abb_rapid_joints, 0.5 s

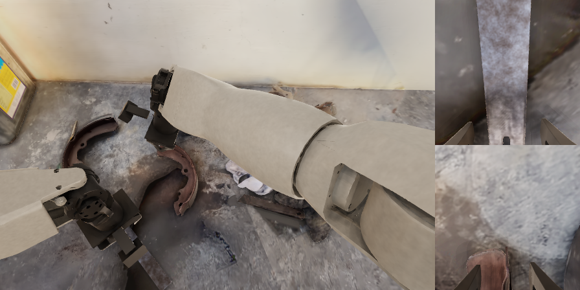R joints -64 -22 91 62 -26 -38 45, 670 -3 41, 5 28 -96, 98 -18 0, 35. L joints 46 37 -83 -97 -33 16 75, 456 63 12, 0 0 -100, -70 72 0, 49. Camera 305 -156 594, 55 2 -84, 2 -100 -1
T_ROB_R: MoveAbsJ [-63.7,-22.4,91.0,62.1,-25.7,-38.5,45.2], vmax, fine, tool0;
T_ROB_R: g_MoveTo 35.2;
T_ROB_L: MoveAbsJ [46.5,37.3,-82.9,-97.3,-33.5,16.5,75.0], vmax, fine, tool0;
T_ROB_L: g_MoveTo 49.3;

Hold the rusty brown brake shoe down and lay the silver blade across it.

T_ROB_R: MoveAbsJ [-63.7,-22.4,90.9,62.1,-25.7,-38.4,44.8], vmax, fine, tool0;
T_ROB_R: g_MoveTo 0.0;
T_ROB_L: MoveAbsJ [46.5,37.3,-82.9,-97.3,-33.4,16.5,74.3], vmax, fine, tool0;
T_ROB_L: g_MoveTo 0.0;
